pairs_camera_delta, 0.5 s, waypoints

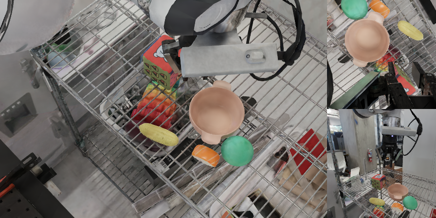R 58 -66 742, -9 45 89, -99 8 -14, 32. Camera 837, 0 -46 -89

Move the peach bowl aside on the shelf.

position x=+108 y=+11 z=+90 rotation rx=-1.6 ry=-9.9 rz=-18.8 grip=-1
